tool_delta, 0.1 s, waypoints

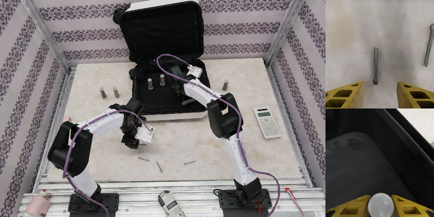R 124 899 704, 44 67 60, 85 -9 -53, 20. L -153 934 419, 18 98 -5, -23 -1 -97, 31. Camera 977, -4 84 54, 100 4 0

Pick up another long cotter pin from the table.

R543502462504506507480 L497493517500499501499
